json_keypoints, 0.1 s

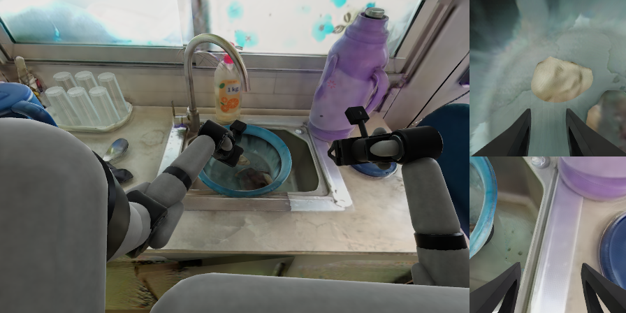R 548 -228 266, 65 17 -74, 24 -97 -1, 55. L 628 79 133, 46 -27 -85, -51 -86 0, 31. Base. Camera 65 61 725, 70 1 -72, 5 -100 3
{"right": {"points": [470.6, -248.7, 354.7, 539.4, -192.1, 266.0, 557.5, -264.7, 265.4]}, "left": {"points": [572.8, 110.9, 235.1, 614.6, 57.1, 133.0, 640.5, 101.0, 133.2]}, "base": [0.0, 0.0, 0.000]}

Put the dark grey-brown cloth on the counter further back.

{"right": {"points": [470.6, -248.8, 354.8, 539.3, -192.3, 266.1, 557.5, -264.5, 265.4]}, "left": {"points": [571.1, 110.6, 241.2, 612.3, 56.4, 139.1, 638.4, 100.6, 139.0]}}
